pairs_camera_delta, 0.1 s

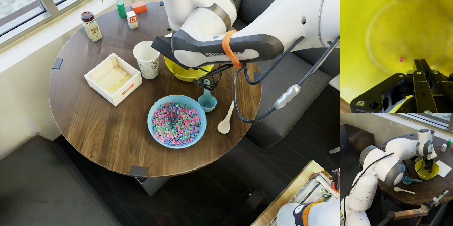R 75 -201 817, 16 27 95, -77 -57 29, 4. Camera 666, 0 -46 -89

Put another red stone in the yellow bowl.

position x=-1 y=-1 z=+3 rotation rx=+0.2 ry=+0.2 rz=+0.2 grip=-4
